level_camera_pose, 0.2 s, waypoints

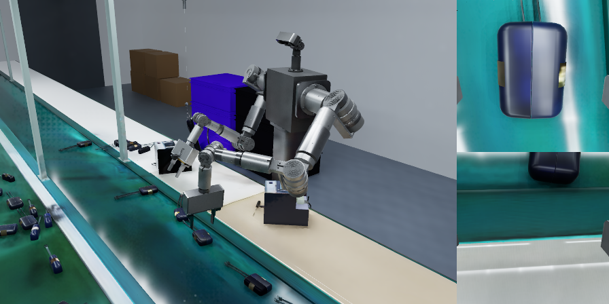R -277 790 1874, -50 82 -28, -56 -6 83, 80. L -104 808 1394, -8 98 16, 89 0 45, 80. Camera 876, 0 34 94, 100 0 0
R431697719450582472444494583080 L474702598492598516589500545080

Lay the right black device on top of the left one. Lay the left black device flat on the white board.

R415699721451585481454493589080
